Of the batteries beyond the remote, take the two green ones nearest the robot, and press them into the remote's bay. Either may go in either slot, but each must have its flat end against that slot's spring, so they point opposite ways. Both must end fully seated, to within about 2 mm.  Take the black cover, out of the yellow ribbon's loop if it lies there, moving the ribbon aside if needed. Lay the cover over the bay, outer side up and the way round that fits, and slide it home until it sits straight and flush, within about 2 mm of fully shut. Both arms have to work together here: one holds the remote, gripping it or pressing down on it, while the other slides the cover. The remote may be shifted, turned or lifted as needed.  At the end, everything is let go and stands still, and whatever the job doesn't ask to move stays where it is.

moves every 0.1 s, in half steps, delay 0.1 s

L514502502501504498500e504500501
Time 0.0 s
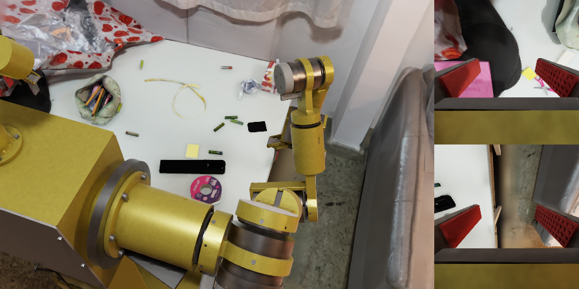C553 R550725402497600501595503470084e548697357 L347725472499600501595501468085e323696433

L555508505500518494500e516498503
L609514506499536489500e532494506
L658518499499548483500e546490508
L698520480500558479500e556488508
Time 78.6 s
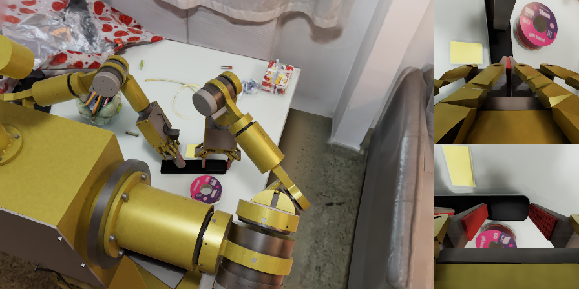C553 R497749416490600500599510497067e541698361 L472747416542587473487476404000e364691426

R494500498
R496500499
R500500500
hold
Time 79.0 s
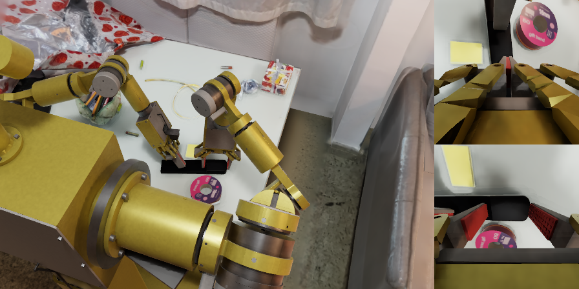C553 R497749416491600500600509496067e541698361 L472747416542587473487476404000e364691426

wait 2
R502496501
R504494499
R504470499
R504446501
R501464504
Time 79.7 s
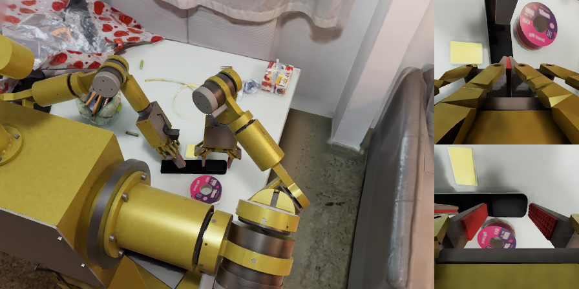C553 R497745415491600499599509497067e541697362 L472747416542587473487476404000e364691426

R501490503
R500500500
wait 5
R505494497 L497492501
R510488495 L497482501
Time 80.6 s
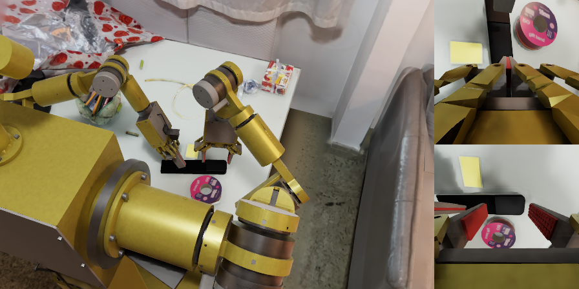C553 R498742416490600500599510497067e541695364 L472747416541587473487476404000e364691426

R518480491500500500505 L499472502
R525472489500500500505 L500464500
R532464487500500500508 L491450503500500500540
R534458486500500500506 L478440510500500500540
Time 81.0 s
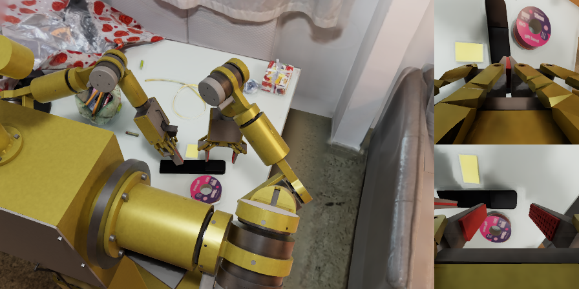C553 R501737413490599500599510497070e543694364 L470741416540588473487476404003e364689427

R536458486502500501509 L458444518501500498540
R537458484502500501507 L440450523501500498540
R537458483500500500509 L450448519500500500540
R537458484500500500506 L466444514500500500532
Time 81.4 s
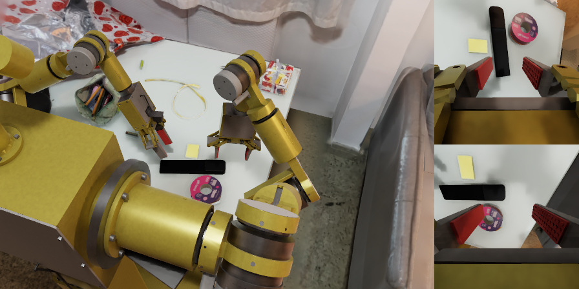C553 R509728410490599500599510497078e547692364 L461729419540587473487476404060e360687432

R521476492500502500505 L485466508500498500516e489482522
R504494501 L499492504e494488513
Re508494501
Re509494499
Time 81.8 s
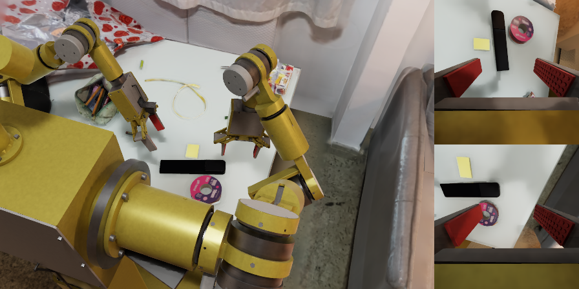C553 R513723408490599500599510497081e549690365 L457723421540587473488476404083e358685435

hold
hold
hold
hold
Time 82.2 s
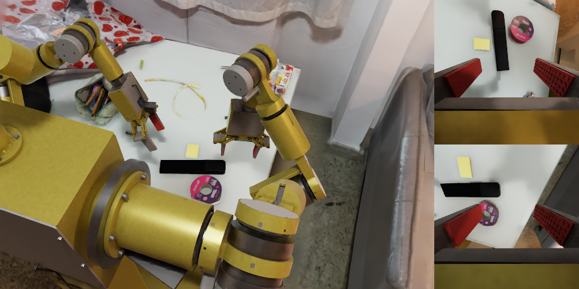C553 R513723408490599500599510497081e550689365 L457723421540587473488476404083e358685435

hold
hold
hold
hold
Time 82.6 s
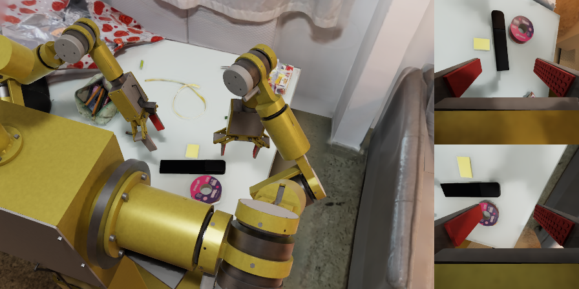C553 R513723408490599500599510497081e550689365 L457723421540587473488476404083e358685435

hold
hold
hold
hold
